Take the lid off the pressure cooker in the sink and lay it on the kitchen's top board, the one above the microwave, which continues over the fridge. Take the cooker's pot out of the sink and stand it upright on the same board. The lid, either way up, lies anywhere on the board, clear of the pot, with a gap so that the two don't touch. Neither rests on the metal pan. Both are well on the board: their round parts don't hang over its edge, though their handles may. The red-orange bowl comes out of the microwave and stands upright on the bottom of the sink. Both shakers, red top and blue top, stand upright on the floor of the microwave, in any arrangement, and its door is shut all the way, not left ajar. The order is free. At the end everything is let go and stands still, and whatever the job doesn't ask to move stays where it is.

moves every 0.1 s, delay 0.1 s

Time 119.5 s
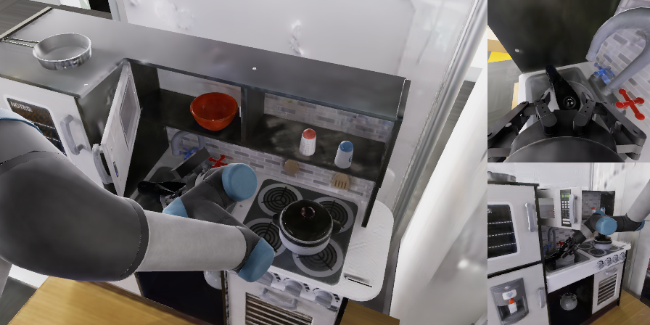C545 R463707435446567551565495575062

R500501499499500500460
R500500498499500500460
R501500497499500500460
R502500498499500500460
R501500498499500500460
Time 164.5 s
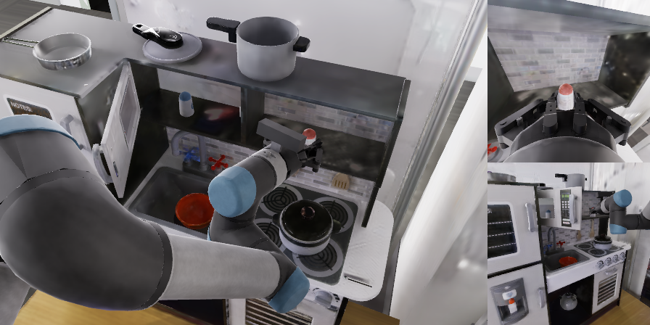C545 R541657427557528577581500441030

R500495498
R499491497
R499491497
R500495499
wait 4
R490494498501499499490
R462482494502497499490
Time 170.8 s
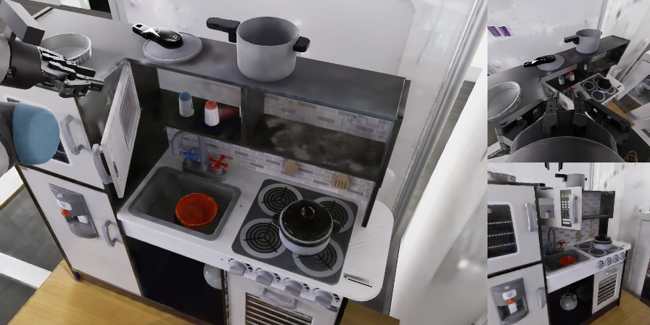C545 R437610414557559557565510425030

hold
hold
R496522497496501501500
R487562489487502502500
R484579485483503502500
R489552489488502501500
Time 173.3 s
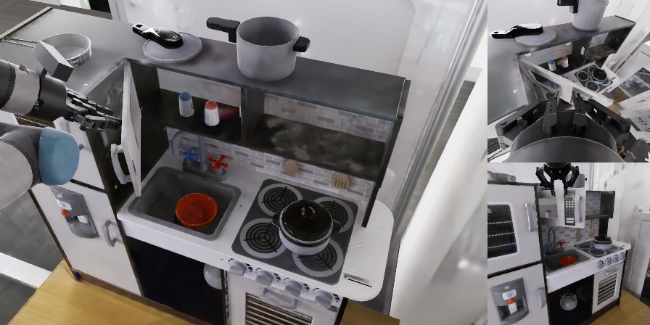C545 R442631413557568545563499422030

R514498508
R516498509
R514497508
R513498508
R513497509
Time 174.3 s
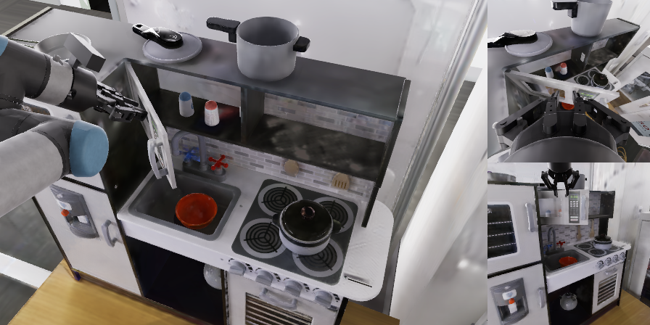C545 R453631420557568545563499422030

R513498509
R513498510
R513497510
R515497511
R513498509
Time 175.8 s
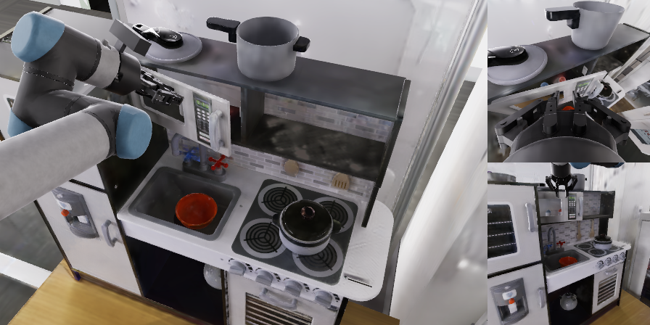C545 R469631432557568546563499422030

R516499508
R514498507
R510498506
R506498506
R504498505
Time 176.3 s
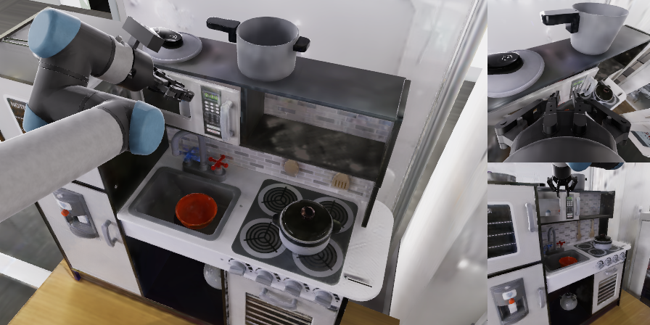C545 R474631435557568546563499422030

R503499504
R503498503
R503499503
R502498503
R502498503
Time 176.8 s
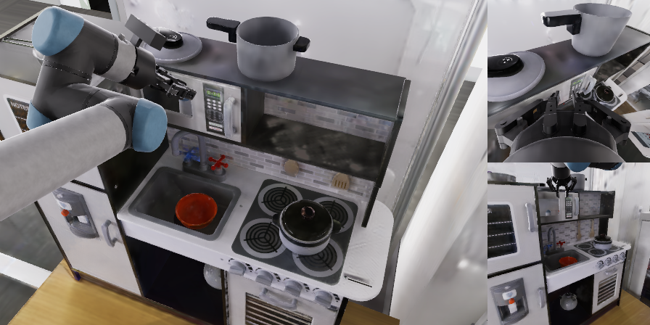C545 R475631437557568546563499422030

R502498502
R502498502
R499494497
R496490492
R490480481501500500521
R486474474501500500521
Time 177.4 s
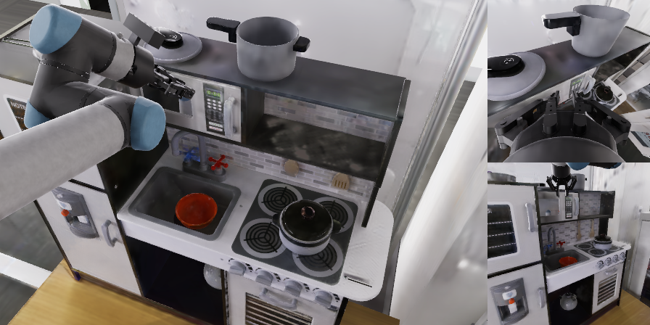C545 R474630435557568546563499422031

R483470470500500500540
R483471471500500500540
R486477477500500500534
R489482483501500500525
R494491491500500500513
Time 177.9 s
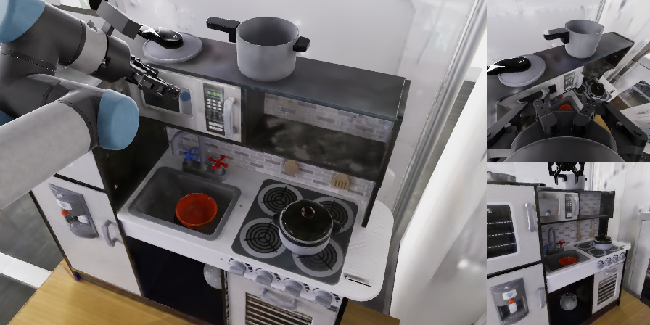C545 R467619424557568546563499422078

R497495495
R499498499
R500497499
R500497499
R500498499
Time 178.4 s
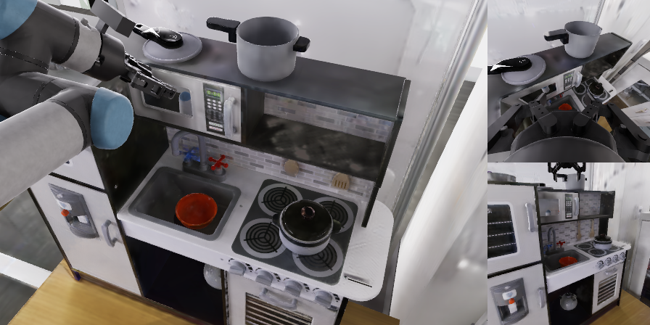C545 R466618422557568546563499422085

hold
hold
hold
hold
hold
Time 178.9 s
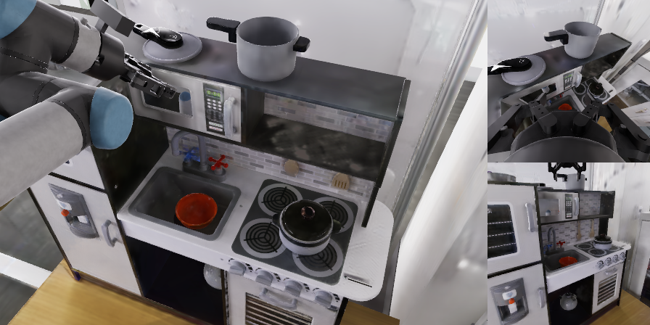C545 R466617422557568546563499422085

hold
hold
hold
hold
hold
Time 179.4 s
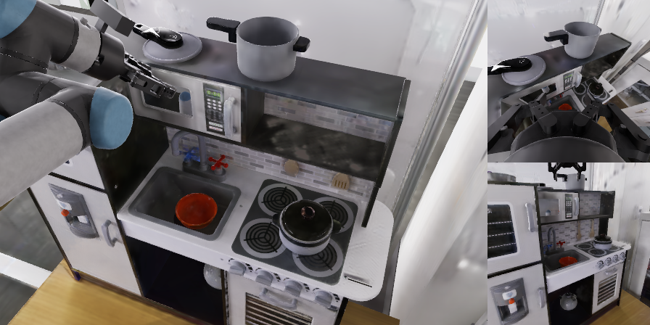C545 R466617422557568546563499422085

hold
hold
hold
hold
hold
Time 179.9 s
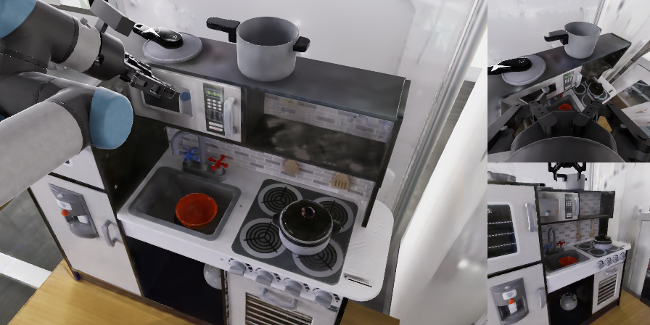C545 R466617422557568546563499422085

done
